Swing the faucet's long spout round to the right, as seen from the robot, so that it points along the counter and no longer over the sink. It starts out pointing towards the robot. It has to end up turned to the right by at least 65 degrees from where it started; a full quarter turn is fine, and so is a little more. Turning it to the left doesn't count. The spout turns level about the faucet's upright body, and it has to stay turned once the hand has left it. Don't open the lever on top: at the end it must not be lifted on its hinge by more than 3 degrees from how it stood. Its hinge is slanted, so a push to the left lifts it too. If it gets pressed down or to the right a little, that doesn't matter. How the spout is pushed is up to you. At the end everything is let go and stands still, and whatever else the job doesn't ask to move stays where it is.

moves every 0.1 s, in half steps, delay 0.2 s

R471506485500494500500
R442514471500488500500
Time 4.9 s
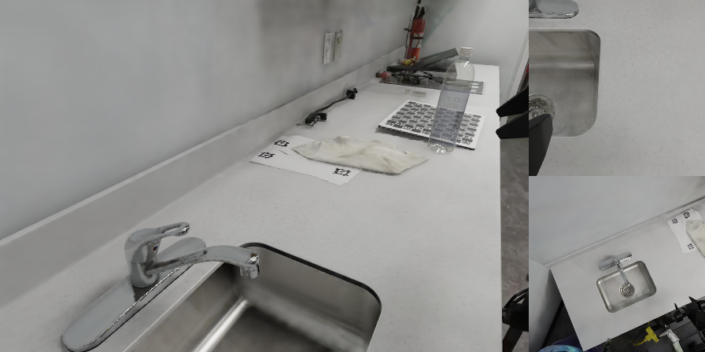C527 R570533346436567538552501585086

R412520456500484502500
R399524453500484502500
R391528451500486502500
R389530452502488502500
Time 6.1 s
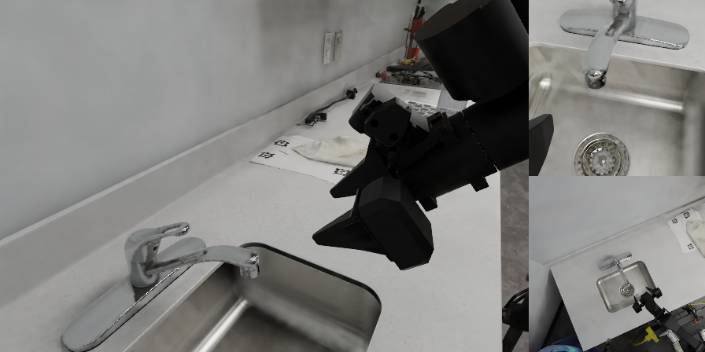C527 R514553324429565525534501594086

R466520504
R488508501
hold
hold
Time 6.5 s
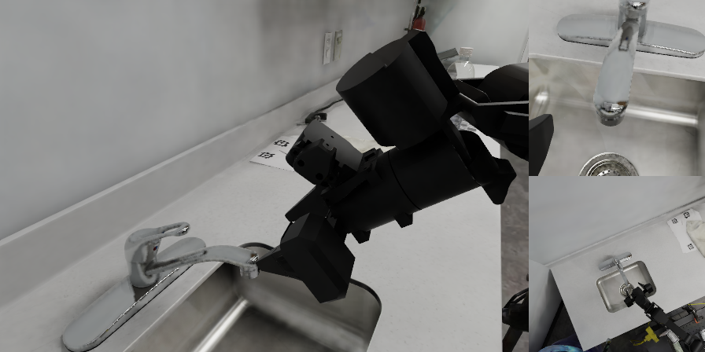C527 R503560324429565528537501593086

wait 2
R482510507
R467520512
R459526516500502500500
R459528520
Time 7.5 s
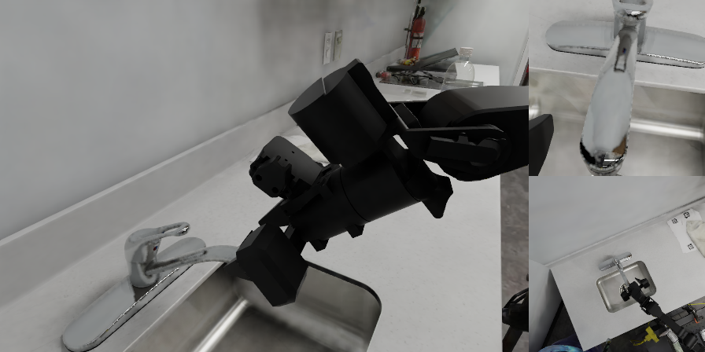C527 R494566329430565529540501592086

R529502551502508504500
R529502557504506506500
R527502565504506508500
R524500569505506510500
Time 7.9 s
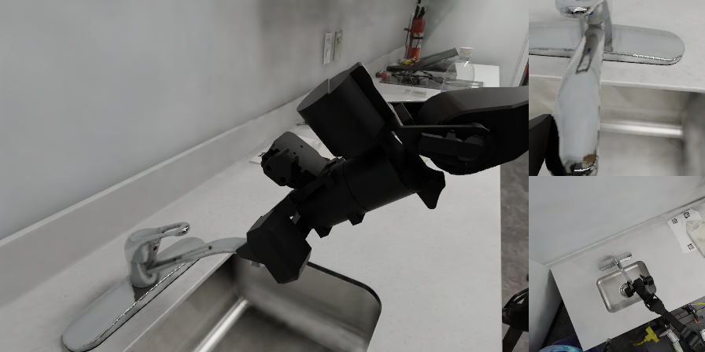C527 R498567338431564533544501590086

R518502577506506510500
R512500583507506512500
R502502586507506512500
R494502586507504512500
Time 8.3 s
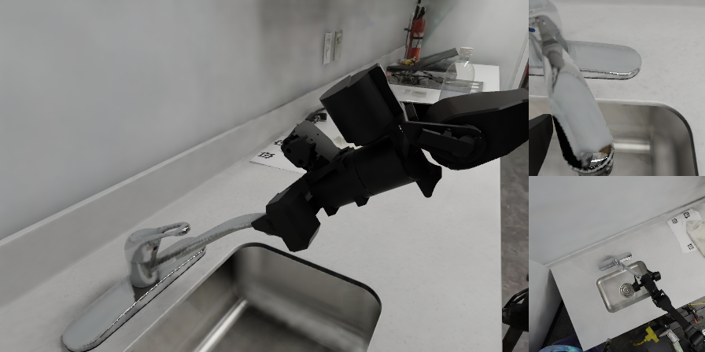C527 R502567353428558538548502588086

R484502585507502512500
R476502585507502512500
R468502580506502510500
R462502574508500510500
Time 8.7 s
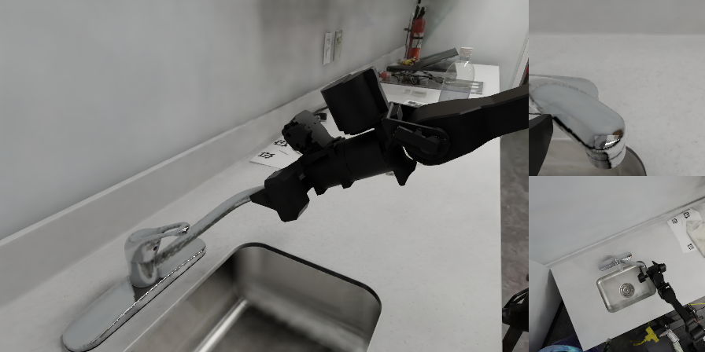C527 R500567370425550542550502587086

R459502564506498510500
R459504554504496508500
R464504542504496506500
R467504530504496506500
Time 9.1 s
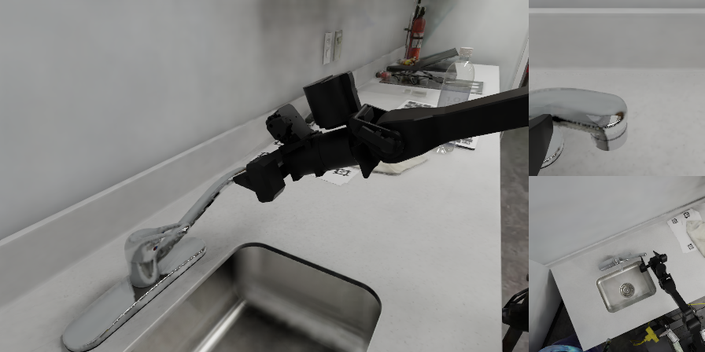C527 R492568384421543544550502587086

R483506515
R496504504
R502504500
R500506500
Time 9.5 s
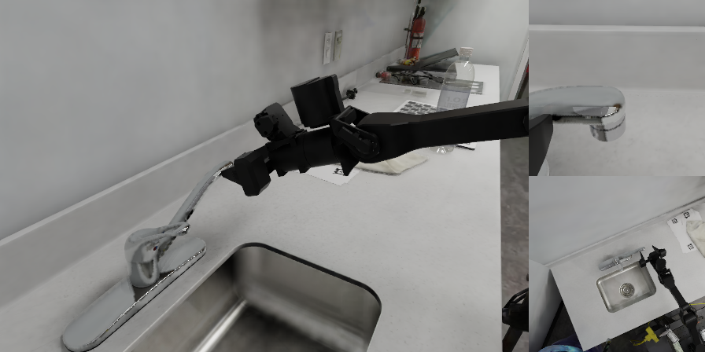C527 R487568389419539544548502588086

hold
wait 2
R520494491
R537486478
R557474469
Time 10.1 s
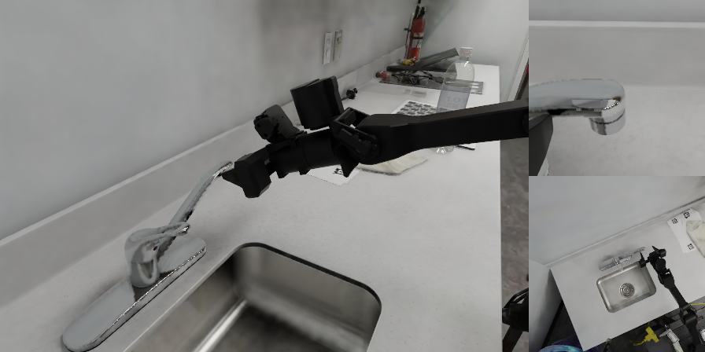C527 R488569389419540543548502588086

R564460467
R562450467
R555448469
R543452476
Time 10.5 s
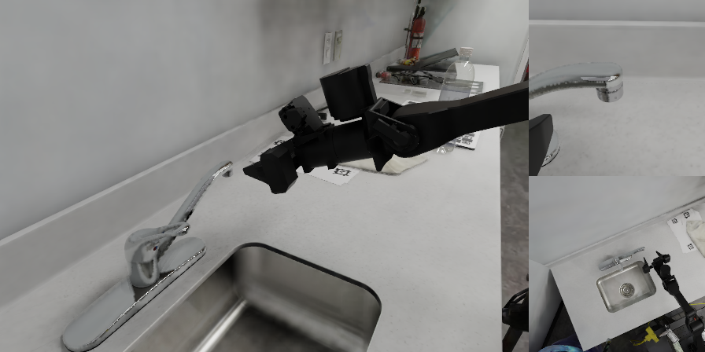C527 R498562383419540543548502588086

R533460480
R517480489
R506492496
hold
